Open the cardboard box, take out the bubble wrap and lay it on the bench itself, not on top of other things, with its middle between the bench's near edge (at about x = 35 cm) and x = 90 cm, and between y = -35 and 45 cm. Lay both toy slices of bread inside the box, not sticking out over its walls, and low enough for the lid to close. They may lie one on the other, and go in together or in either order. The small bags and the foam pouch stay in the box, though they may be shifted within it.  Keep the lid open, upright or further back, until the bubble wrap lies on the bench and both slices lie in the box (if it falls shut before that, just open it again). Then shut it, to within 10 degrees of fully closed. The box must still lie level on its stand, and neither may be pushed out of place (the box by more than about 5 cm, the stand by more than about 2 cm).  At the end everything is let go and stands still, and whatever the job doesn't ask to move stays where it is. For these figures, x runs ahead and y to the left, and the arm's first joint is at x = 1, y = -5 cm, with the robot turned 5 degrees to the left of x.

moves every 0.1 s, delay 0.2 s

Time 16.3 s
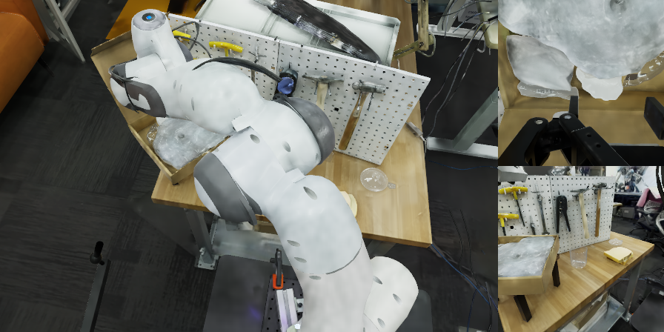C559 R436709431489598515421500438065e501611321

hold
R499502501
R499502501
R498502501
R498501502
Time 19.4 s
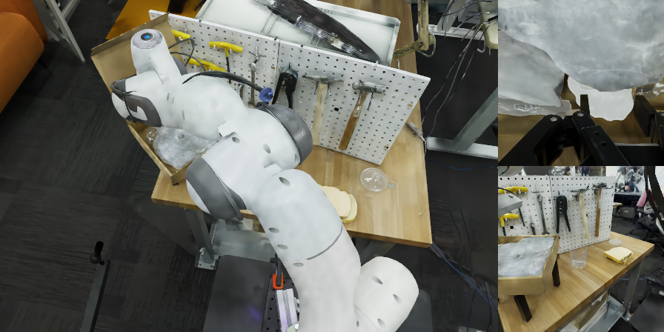C559 R431727435490599513422500438047e496624329

R508503491490502493500
R508504492491502493500
R508503494493502494500
R508502496494501494500
R509501496494501494500
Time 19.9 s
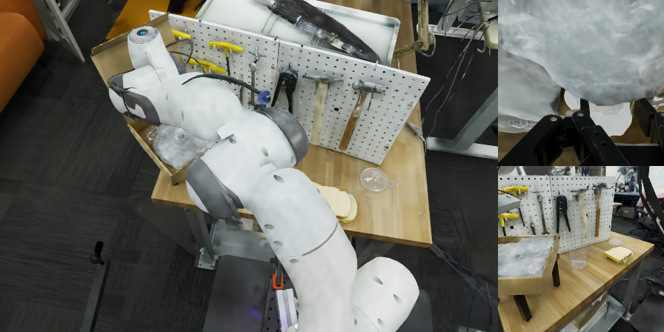C559 R432728432495600504421498438047e495628331

R510499496495501494500
R510497497496502494500
R510494497496502495500
R510492497497502495500
R511489498497501494500
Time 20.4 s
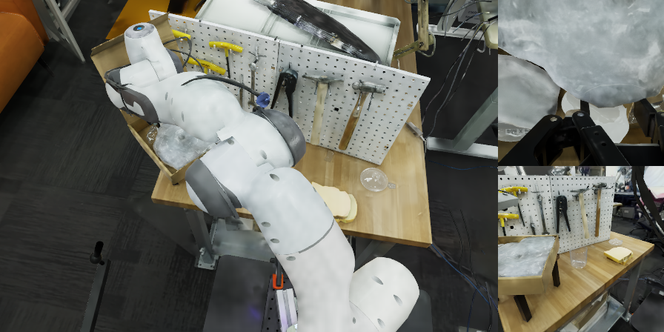C559 R433728430498600497421497438047e495631332

R511488498497501494500
R511486498497501494500
R512484499497501494500
R512481499497501494500
R513479498497502493500
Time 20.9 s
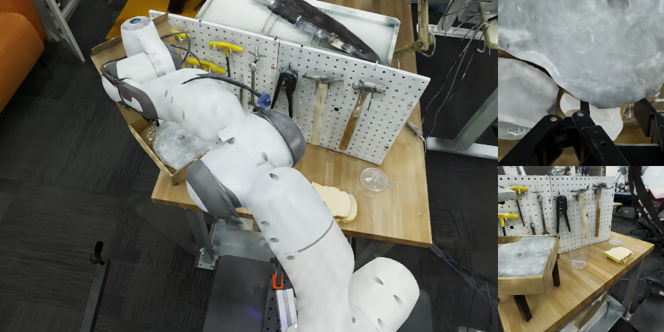C559 R433725429500600493421496438047e495632333

R514476498497502493500
R514475497497502493500
R515474496497501492500
R516474495496501492500
R517473494496501492500
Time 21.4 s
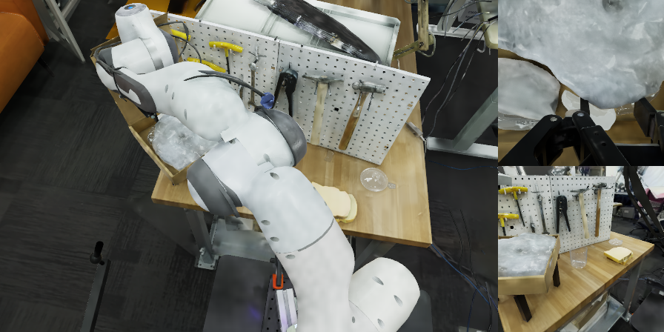C559 R434717427503599489421496438047e495632333

R518474493495502491500
R521474491494502490500
R522474489494502490500
R523475488494501490500e501509505
R524476486495501491500
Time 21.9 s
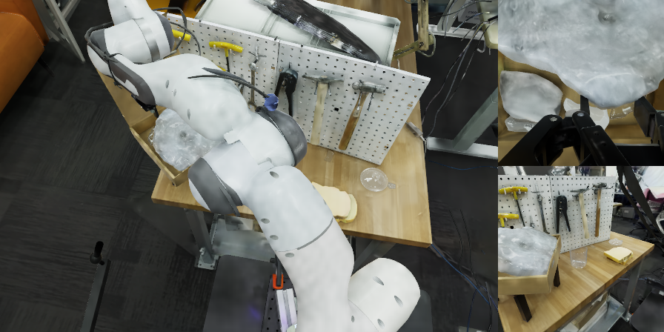C559 R437706423509598481421495438047e495634334

R525476483495501491500e503488496
R526477480496502492500
R529476475495502492500
R533475471495502492500
R536477466495501491500
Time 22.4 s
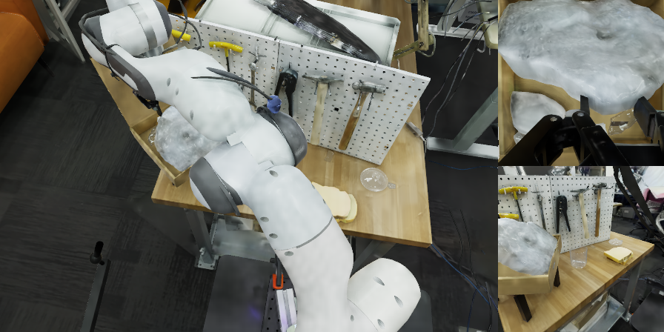C559 R442699418515596475421496438047e496634334

R537479462495501491500
R537483461495501492500
R535487462496500492500
R532491469497500493500
R528493474499500494500
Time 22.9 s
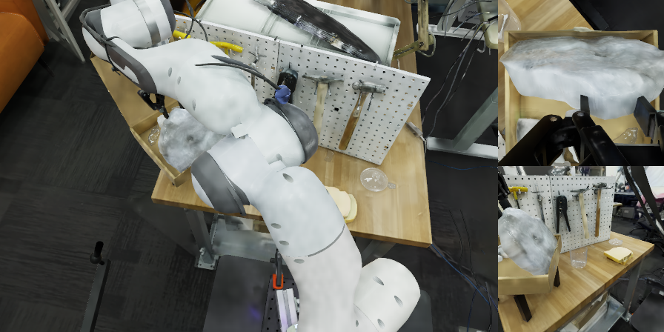C559 R449693410518593470421496439047e498623330

R525495478500500495500
R523497481501500496500
R522497483501500496500
R522498484501500496500
R521498485501500496500
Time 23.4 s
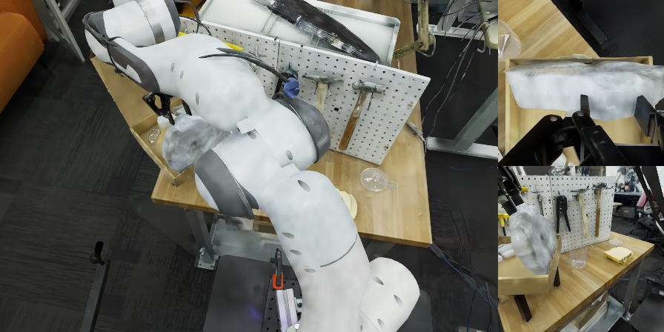C559 R453691404520592467420496440047e501615325

R520499486501500496500
R519499487501500496500
R517499488501499496500
R516499490502499496500
R514499492502499496500
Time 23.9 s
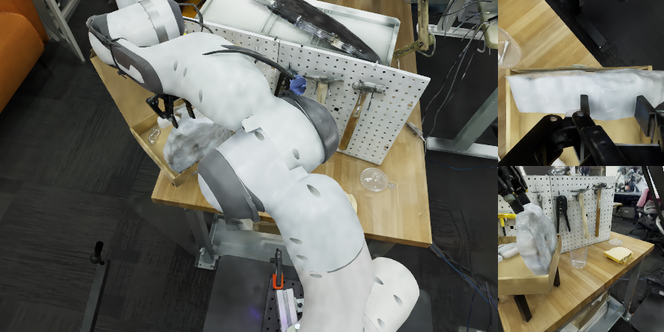C559 R456690401520592466420496440047e503611322

R514499493502499497500
R514499493501500497500
R514499494501500497500
R512499494501500497500
R509500495
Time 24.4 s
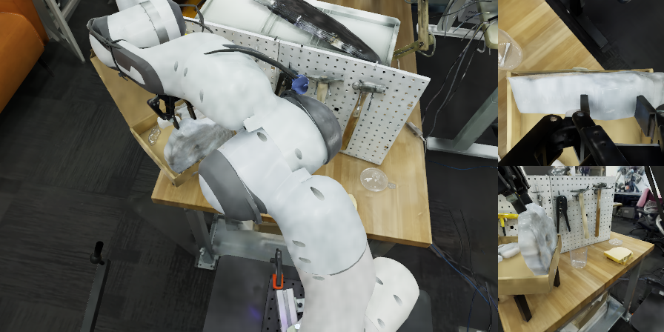C559 R457690400521592467420497440047e503610321

R506501496
R503502498
hold
R499502501
R499501502
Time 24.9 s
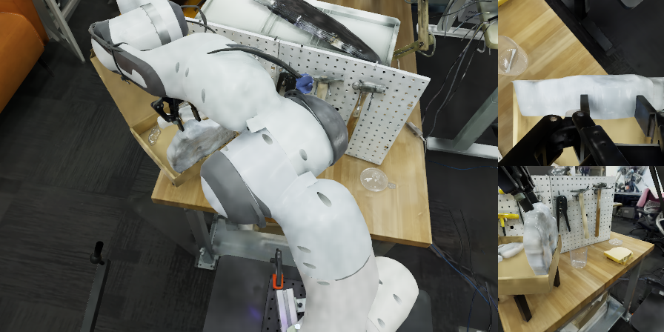C559 R460690398523592468421499439047e504607319

R499501502
R499501502
R499501502
R499501502
R499501502
R499501502
R499501502
R499501502
R499501502
R499501502
R499501502
R499501502
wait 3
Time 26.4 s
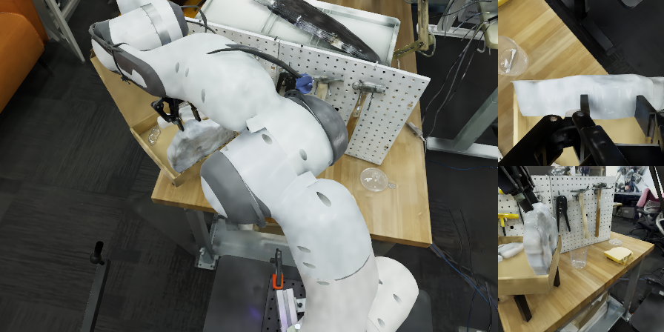C559 R459690398523592468420499440047e504607319

hold
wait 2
R501488499500503499500
R501476499501507499500
R501471498503511498500
R499468498503513499500
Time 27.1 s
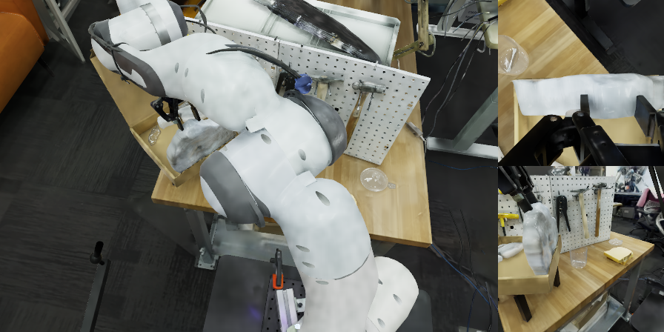C559 R459690399523592468419500441047e504608319

R499475496505518499505
R499482493505521499505
R498487491506524499509
R497491489506525500505
R495493488506526501508
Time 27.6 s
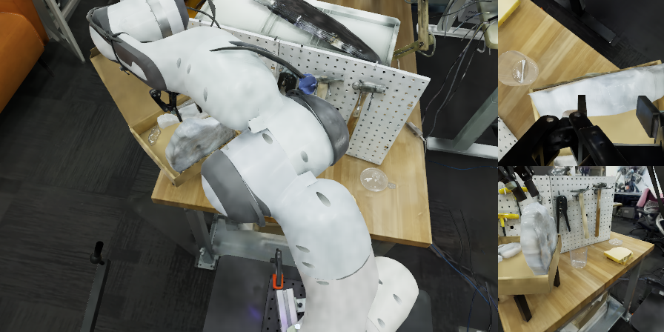C559 R460684401522593470409508459052e505607319

R495494486507526502500
R496494486507527502508
R496493485507527502500
R496493485507527502508
R496493485507526502500
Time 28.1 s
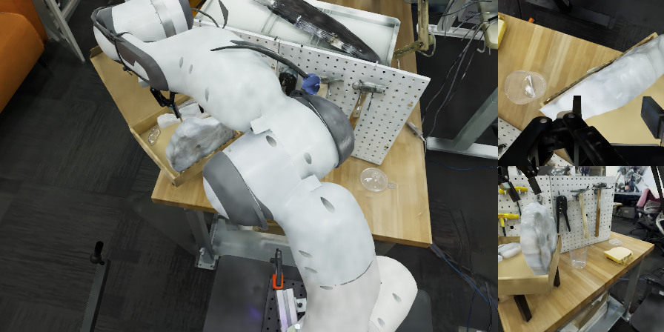C559 R460684402518595474402516492062e506605317

R496494485507526503507
R496494485507526503500
R497494484507527503507
R497494484507527503500
R497494484507527503508
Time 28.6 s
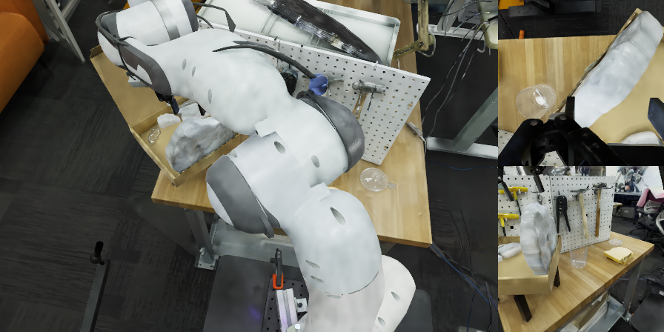C559 R460685403513597479405519526071e507601313

R497494485507526502505
R498495485507526502508
R498495486507526502500
R500495486507526501508
R501495487507526501500
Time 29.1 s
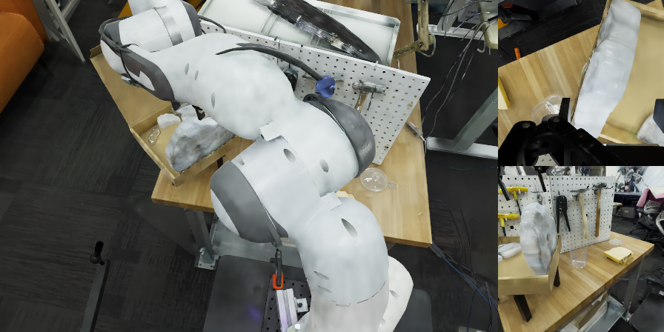C559 R459685402510598486421517558081e509598309

R501494487505518501500
R502493488504510502500
R503493489502504502500
R503493490502501502500
R503493490
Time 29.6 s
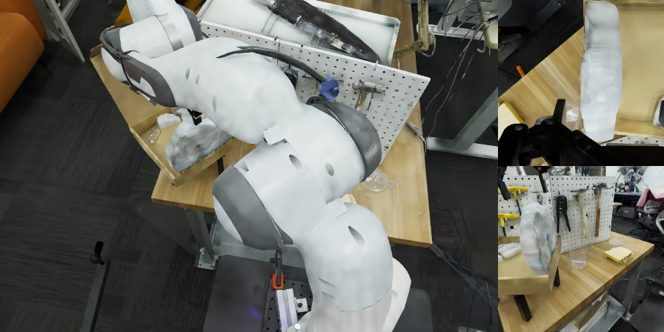C559 R458686401509599489438514577087e510596306

R502493490
R503493490
R503495491
R503498494
R502501498
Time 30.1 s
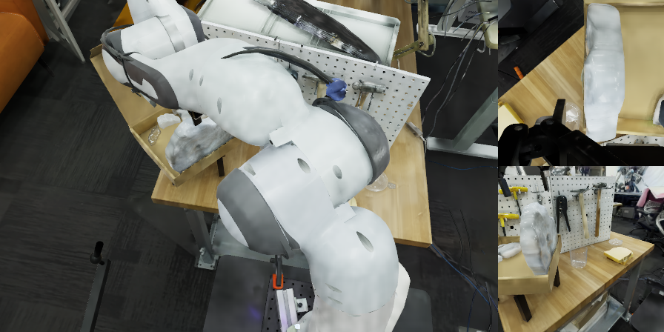C559 R458684400507599491438512578087e511595304

R500502501
R499502503
R498502503
R498501503
R498501503
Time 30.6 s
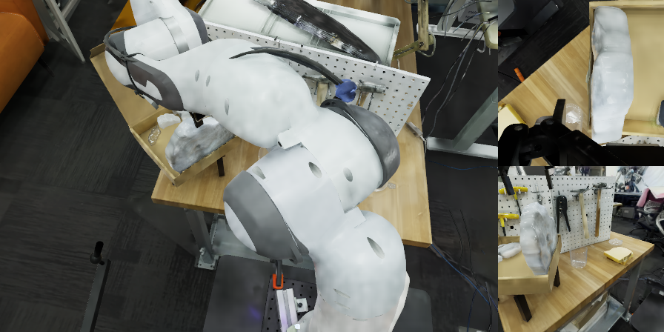C559 R459683398507599491438511578087e513593302

R498501503
R498501503
R498501503
R498501503
R498500503
R499499503
R500499502
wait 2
